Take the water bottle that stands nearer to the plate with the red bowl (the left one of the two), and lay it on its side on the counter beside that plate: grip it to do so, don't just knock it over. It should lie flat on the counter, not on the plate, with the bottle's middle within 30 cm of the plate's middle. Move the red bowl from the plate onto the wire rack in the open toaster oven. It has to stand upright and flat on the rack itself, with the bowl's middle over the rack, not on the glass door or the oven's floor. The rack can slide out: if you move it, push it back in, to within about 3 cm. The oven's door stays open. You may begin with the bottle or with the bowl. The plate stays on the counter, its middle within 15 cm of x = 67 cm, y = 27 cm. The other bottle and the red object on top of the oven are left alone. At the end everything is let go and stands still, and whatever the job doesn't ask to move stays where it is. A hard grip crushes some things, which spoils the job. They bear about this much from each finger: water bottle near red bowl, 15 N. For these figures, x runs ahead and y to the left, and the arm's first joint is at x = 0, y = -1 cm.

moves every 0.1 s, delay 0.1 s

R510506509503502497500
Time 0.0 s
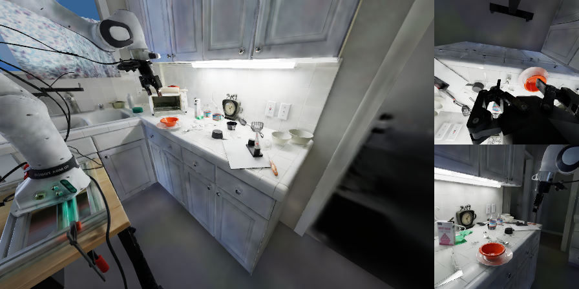C529 R414536449513598513417504555088e332453348

R521513519506504494500
R530519527509506492500
R525517520506505494500
R527518520506506493500
R530517523507506491500
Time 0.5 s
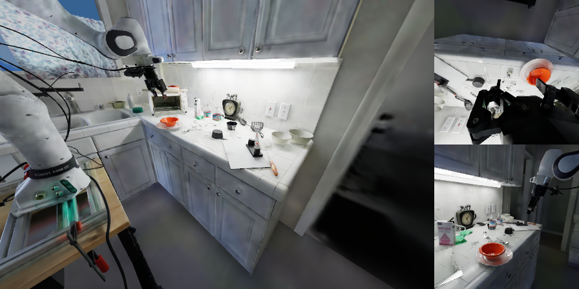C529 R421540456519596520419504559088e335453351

R534518527509507489500
R525515520506506492500
R526517521507506493500
R529516523508506492500
R534518527509507490500
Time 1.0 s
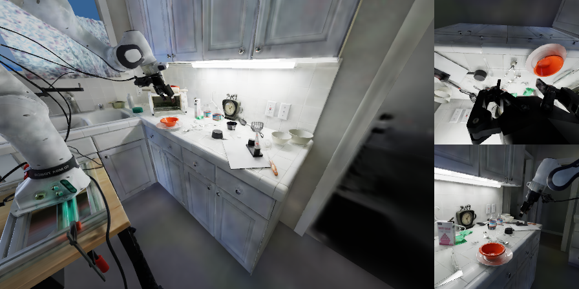C529 R430546465530591528424505565088e340452358

R526515520507505493500
R526517523507505493500
R529516525508506492500
R534517530510507491500
R527513525508505494500
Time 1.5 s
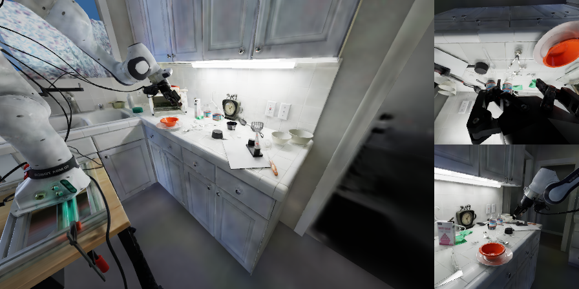C529 R440552472542584534429507570088e348453366

R529515528509505494500
R531513529509505493500
R527509526508505494500
R529512528509505494500
R525508523507504496500
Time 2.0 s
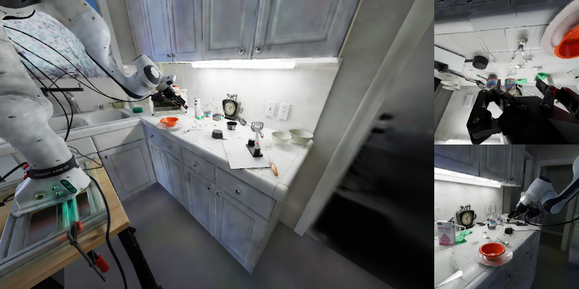C529 R448558479551577539434506575088e359456374

R520505518505503497500
R523507523507503496500
R526509529509504493500
R524508526508503494500
R528512528508504494500
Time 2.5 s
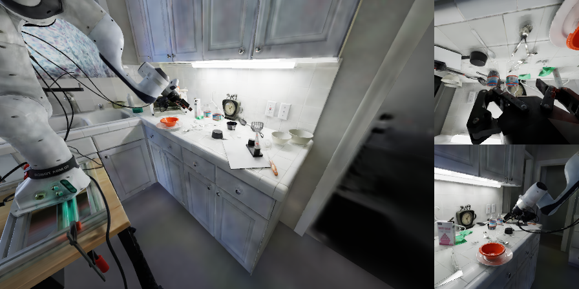C529 R455562485558570542438504578088e368460380

R525510525507503495500
R526509525507504494500
R525508524507504494500
R524506523506504494500
R521505521506503495500
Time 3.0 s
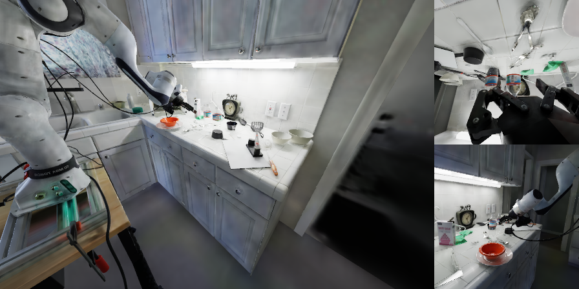C529 R462566491563564544441502581088e374465386

R518504519505502496500
R515503517504502496500
R513502515504502496500
R512501514504501496500
R511501513503501496500
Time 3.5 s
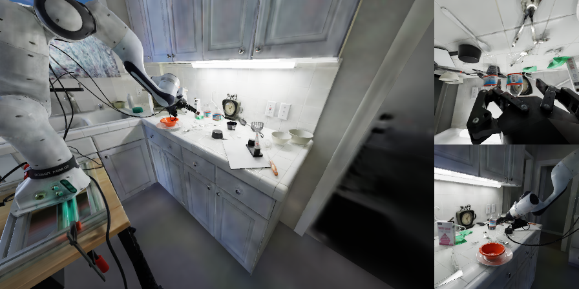C529 R466569495567559545444500583088e377468390

R512501512503501497500
R510500510503501497500
R508499509502500498500
R506498507
R505497506
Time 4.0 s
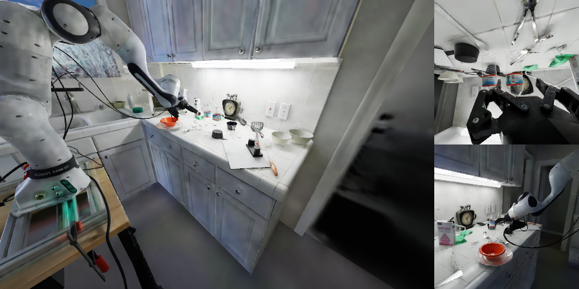C529 R468570497568557545445500584088e379470391

R504497505
R504497505
R504498504
R503499503
R502500501
